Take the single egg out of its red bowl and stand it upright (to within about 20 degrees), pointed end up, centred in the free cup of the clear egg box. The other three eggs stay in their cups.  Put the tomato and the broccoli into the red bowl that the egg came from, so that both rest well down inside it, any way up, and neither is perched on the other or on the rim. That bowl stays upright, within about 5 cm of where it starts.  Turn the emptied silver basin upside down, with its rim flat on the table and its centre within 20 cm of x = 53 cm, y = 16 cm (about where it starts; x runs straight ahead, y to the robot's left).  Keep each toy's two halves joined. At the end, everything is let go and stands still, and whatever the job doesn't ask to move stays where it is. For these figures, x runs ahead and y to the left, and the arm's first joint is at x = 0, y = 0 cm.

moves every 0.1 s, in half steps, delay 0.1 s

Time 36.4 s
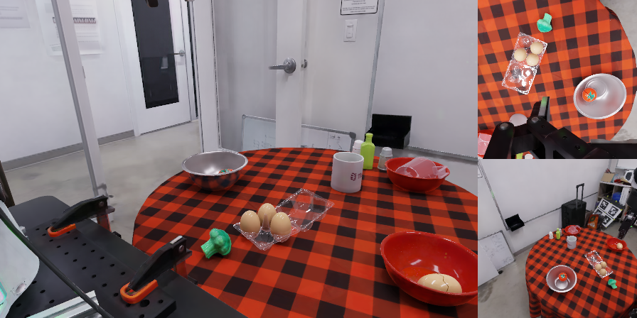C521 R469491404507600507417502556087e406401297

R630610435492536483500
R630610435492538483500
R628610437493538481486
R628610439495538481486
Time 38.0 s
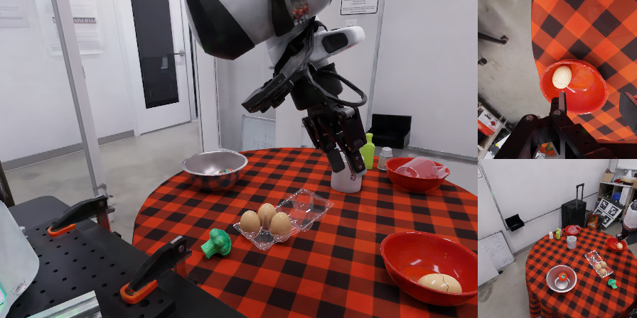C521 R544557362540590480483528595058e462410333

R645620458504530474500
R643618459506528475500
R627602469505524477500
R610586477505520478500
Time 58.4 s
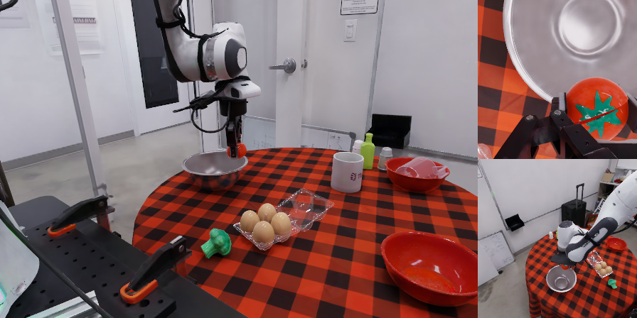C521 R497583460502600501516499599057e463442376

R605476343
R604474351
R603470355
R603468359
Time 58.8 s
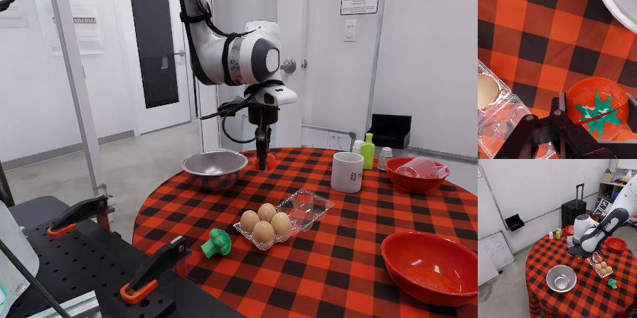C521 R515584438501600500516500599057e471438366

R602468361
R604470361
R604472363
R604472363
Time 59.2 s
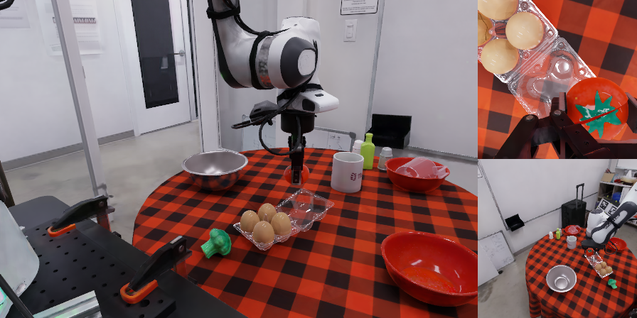C521 R533584417501600499516501599057e478436357

R606474365
R605474367
R609474370
R614476375
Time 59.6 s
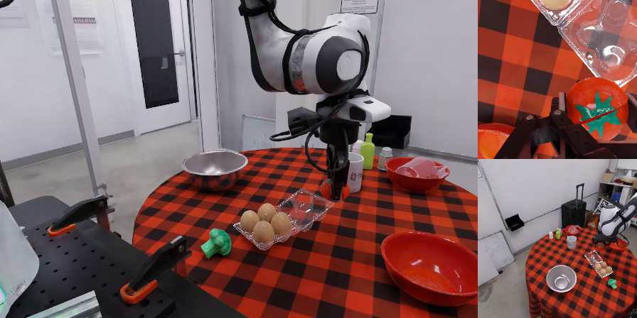C521 R548584399501600499516501599057e483436348

R618480375
R618486377
R620490377
R622492378
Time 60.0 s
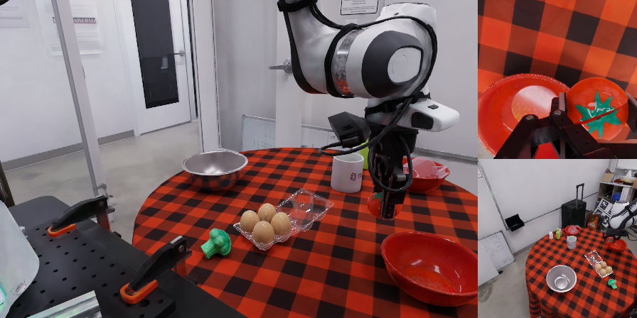C521 R567583376502600500516500599057e489438338

R610492394
R595492410
R564492448
R535490479
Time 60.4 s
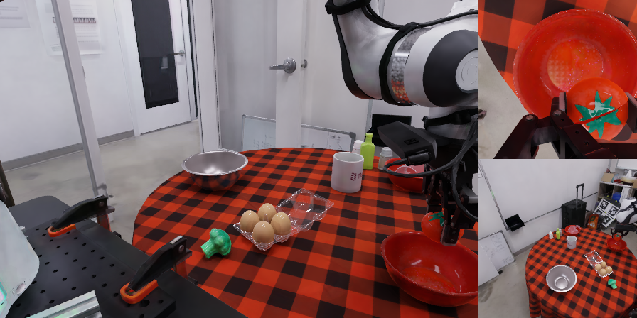C521 R582584359502600499516500599057e494443331

R516486498
R507482505
R505480505
R503478505
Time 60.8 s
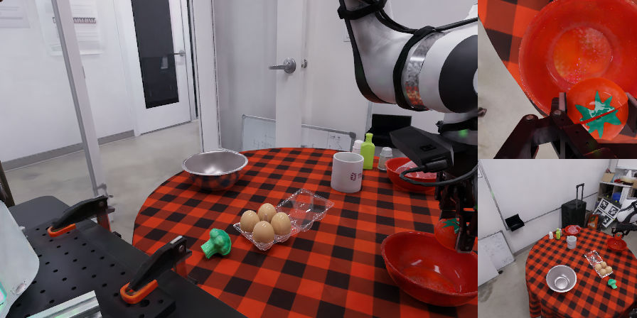C521 R585585357502600500516500599057e496446329

R504482503
R502486500
R498492500
R496494497
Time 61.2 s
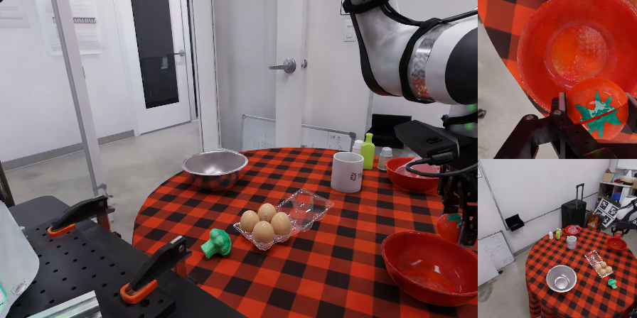C521 R586583358500600500516500599057e496446330

R496496497
R496496497
R496496497
R496496497
R496498497
R496498497
R494500497
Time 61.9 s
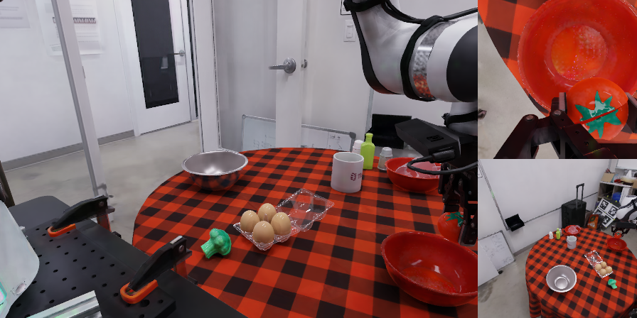C521 R586582358500600500516500599057e496445330

R494500497
R494500497
hold
hold
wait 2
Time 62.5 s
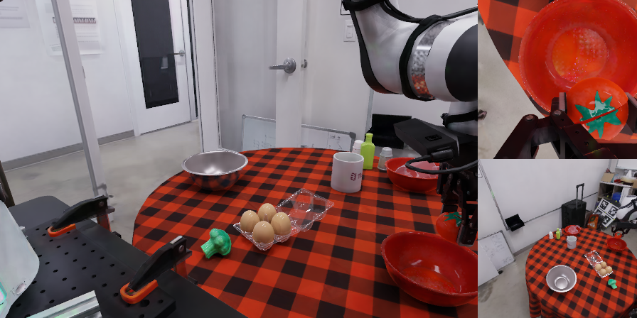C521 R585582358500600500516500599057e495445330

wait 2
R504522501
R504542501
R504566501
R508588503
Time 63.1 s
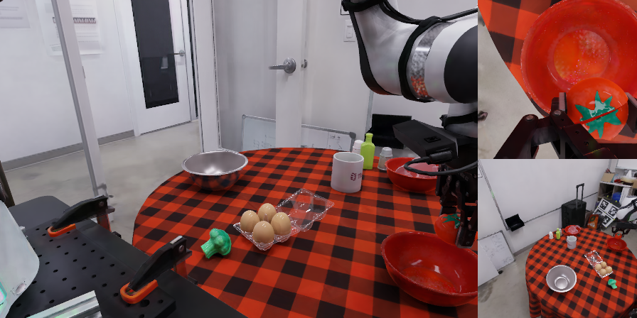C521 R584584357499600499516501599057e496446330

R514596504
R519596507
R525584510
R529572510
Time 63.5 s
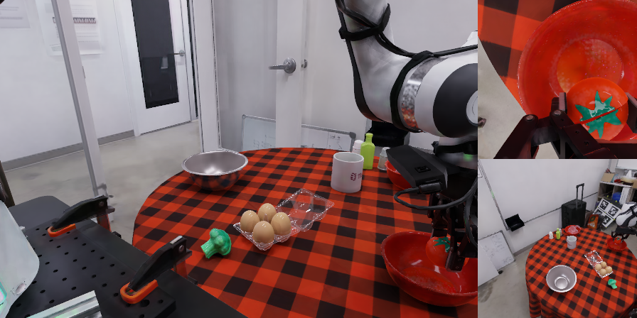C521 R582595356498600500516501599057e498452330

R529564510
R529560510
R527548510
R525536512
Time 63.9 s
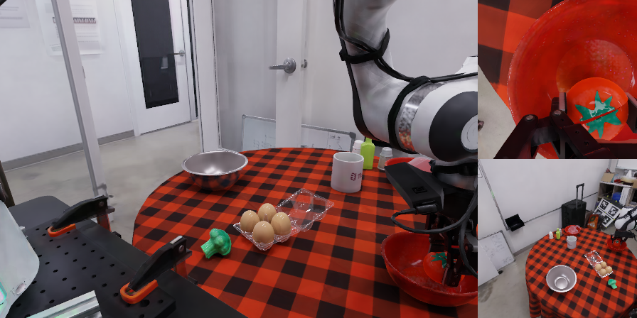C521 R582602356498600500516501599057e500457331

R525524512
R523518509
R523516509501500496514
R521518509501500496510
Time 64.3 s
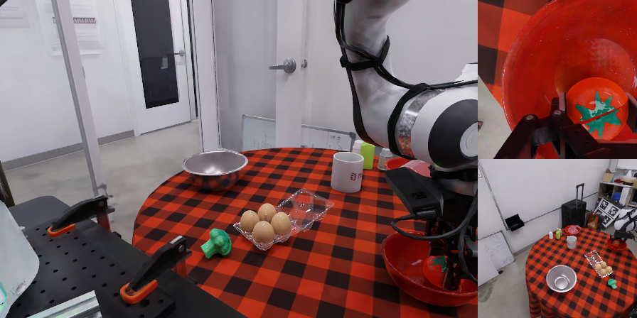C521 R583604356499600500516500599057e500460331

R517516506501500496510
R513514506
R508508503
R504502501
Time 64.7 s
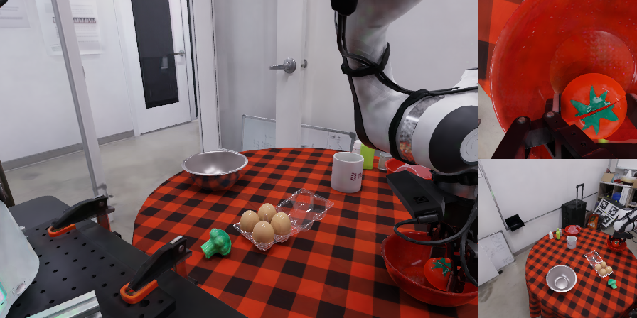C521 R585606357500600500516500599067e501462332

hold
R498496498
R496496499
R496498499
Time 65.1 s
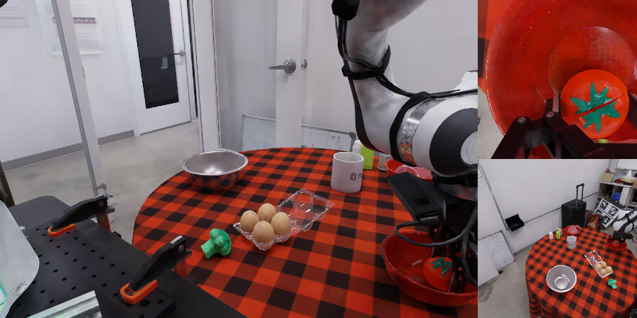C521 R586606357501600500516500599067e501463332

R496498499
R496498499
R496498499
R496498499
R496498499
R496498499
R496498499
R496498499
R496498499
R496498499
R496498499
R496496499
R498496500
R498496500
R498496500
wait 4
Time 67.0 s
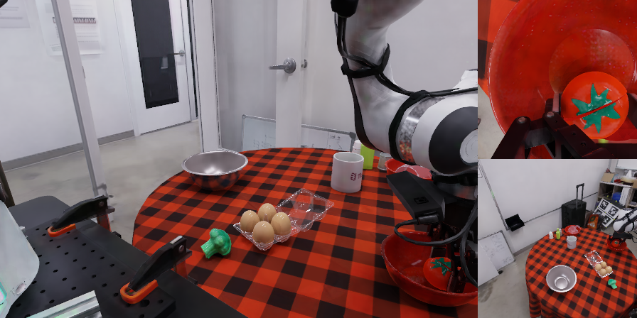C521 R585606357500600500516500599067e501462332

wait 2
R502476500
R502450500
R496416501
R488390500
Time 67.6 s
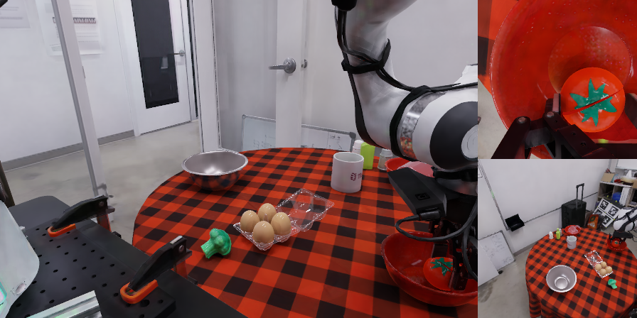C521 R586603358501600500516500599067e500460332

R442400510499510504500
R398418520499520506500
R354450530499530506500
R331472539497536504500
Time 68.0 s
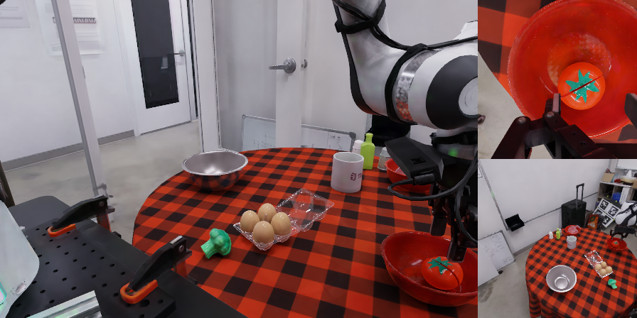C521 R581589360501600501521498598067e496447332

R321482538496538501505
R320484533496540501505
R324482530496540499512
R330478529498542500507
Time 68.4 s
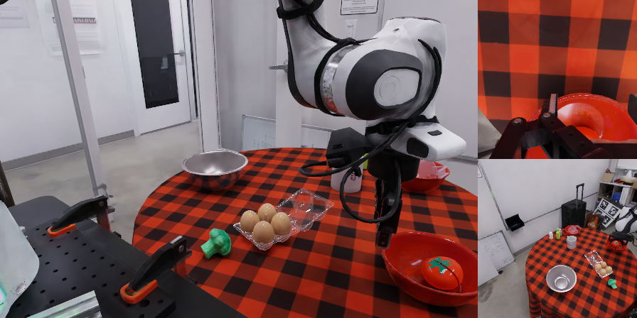C521 R556588367500600501538499593073e487435338

R334478531498542498507
R338478534498542498500
R340478534498540498500
R341480536498540500500
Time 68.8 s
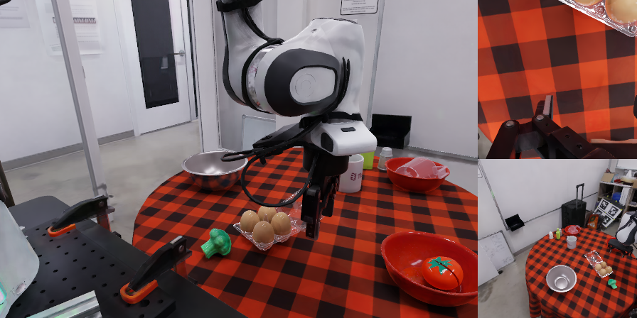C521 R533588372500600501553500585081e478427344

R343480539498540498500
R345480541498540498500
R349482541498540498500
R353482542498540498500
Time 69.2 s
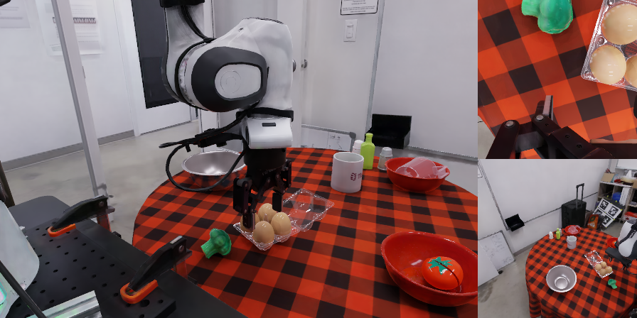C521 R508586377499600500569500573081e468421351

R380484538500534498500
R402486537500528498500
R444490528502518498500
R475492521502512498500
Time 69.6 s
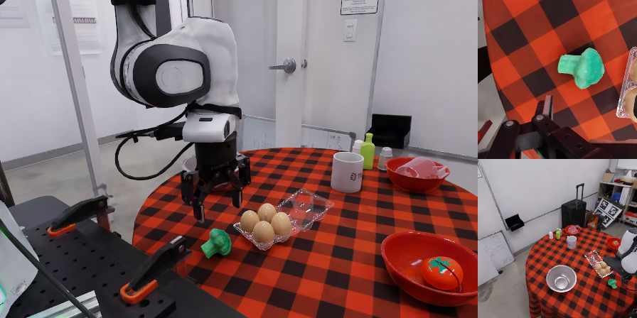C521 R485585382500600499581501559081e456418357

R498494518502508500500
R506496517502506500500
R505496519
R505498519
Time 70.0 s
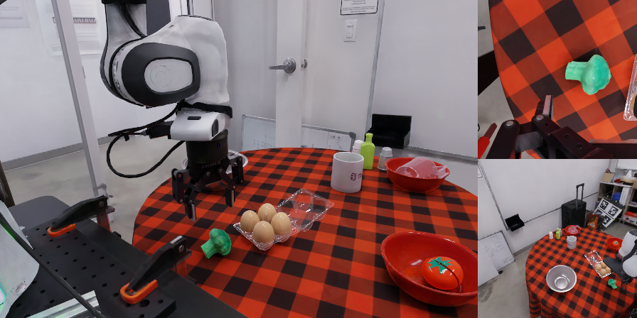C521 R483584382500600499582500557081e454417358

R506498517
R504500517
R502502514
R499502510
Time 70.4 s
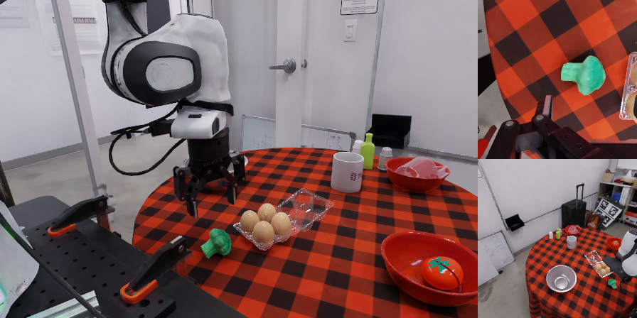C521 R484584383501600500583499555081e454417357

R497504504
R496504499
R498504500
R498504498
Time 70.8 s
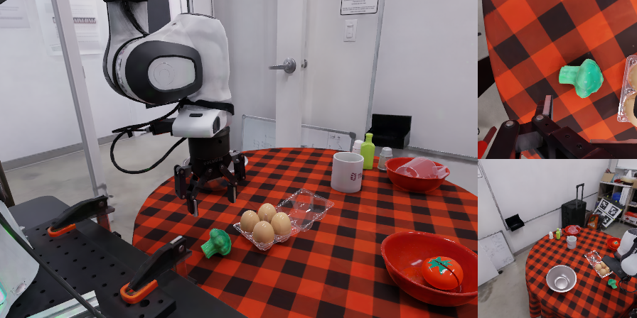C521 R484584384501600500583500555081e454417357

hold
hold
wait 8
R502524500
R502548500500498500500
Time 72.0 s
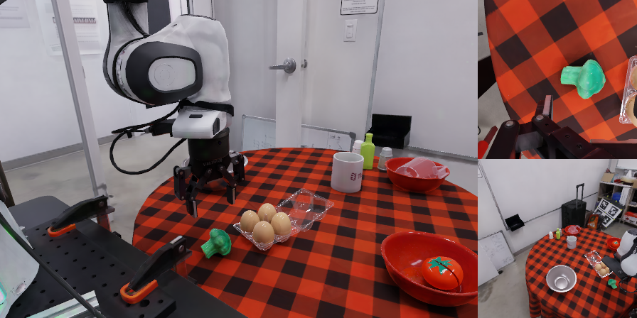C521 R483584384500600499583501556081e455418358

R502572500
R504588499500496498500
R504590499
R506584499
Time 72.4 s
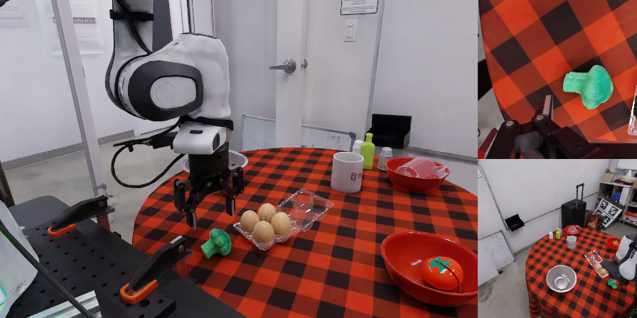C521 R483592384499600499583501556081e460424362

R508578501
R510572503
R510550503
R510530503
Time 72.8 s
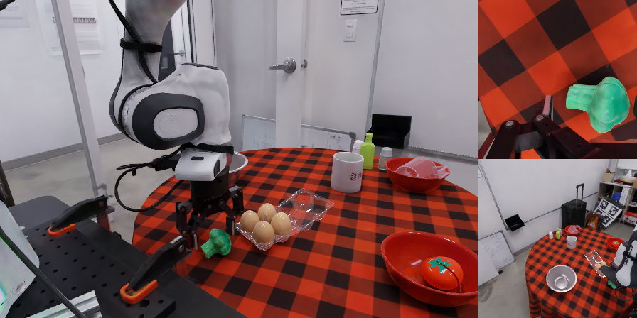C521 R482603383499600498583502556081e466434367

R508512503
R508502503502496498500
R508498501502496498500
R506496499
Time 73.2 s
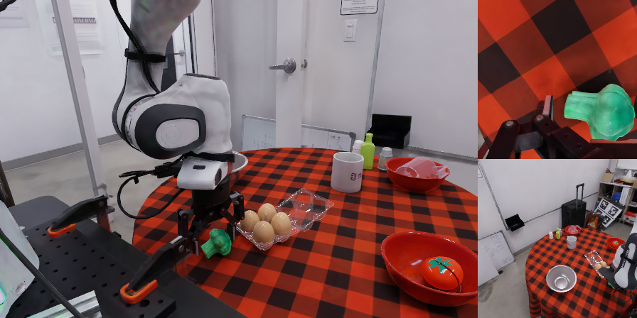C521 R483606384499600498583502556081e468437368

R506496497502496498460
R503498496502498498460
R499498496500498498460
R497500495500500500460
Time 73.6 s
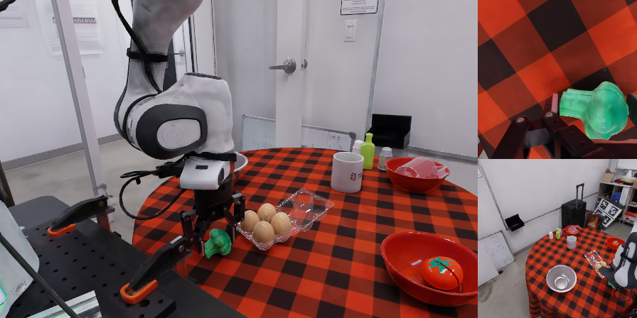C521 R484606384500600500582500557066e469437368

R495500495500500500460
R495500495500500500460
R495500495500500500460
R497500495
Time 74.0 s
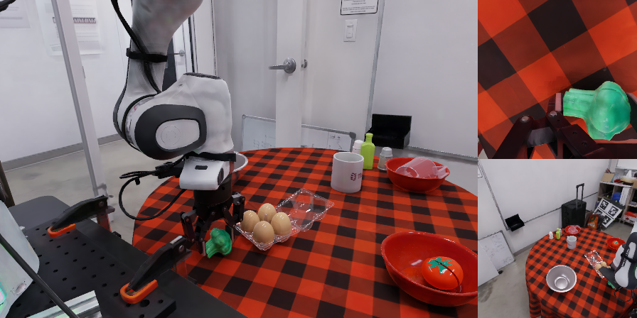C521 R484606384500600500582500557063e469437368

hold
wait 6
R500474500
R500450500
R506410499
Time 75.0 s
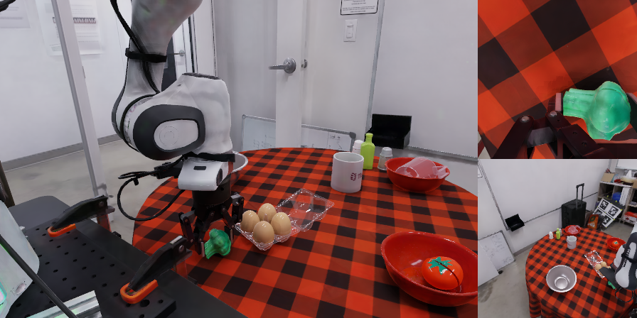C521 R483606384500600500582500557063e469436367

R514374498498498500490
R551370485498488502490
R584378473498478502490
R616404464498470502490
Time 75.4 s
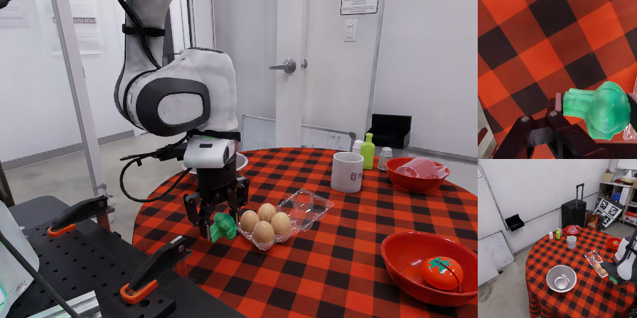C521 R488594383501600500580499560063e465427361

R636430454498464502490
R650454452500462502490
R657470457500460502490
R663480462499458504490
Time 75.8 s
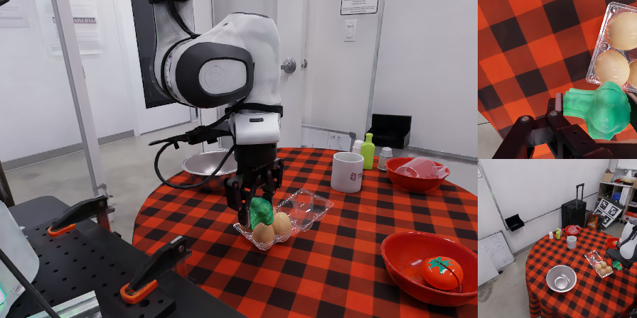C521 R508584376502600500568499573063e465419351

R664484466497458504490
R666490471498458502490
R668496471498458502490
R667502473498458502490
